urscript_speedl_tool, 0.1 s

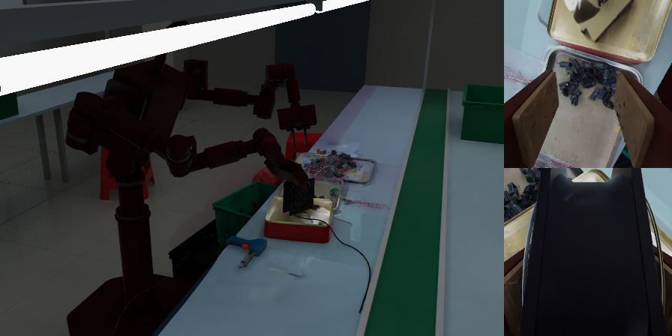R 165 697 1714, 47 78 41, 65 1 -76, 46. L 187 596 1905, 14 94 -29, -99 13 -5, 33. Camera 861, 0 34 94, 100 0 0

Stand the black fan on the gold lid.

speedl(in_tool([-0.028, 0.005, 0.029, 0.00, 0.00, 0.00]), a=5) # right
rq_move(255) # right
speedl(in_tool([0.000, 0.000, 0.000, 0.00, 0.00, 0.00]), a=5) # left
rq_move(140) # left
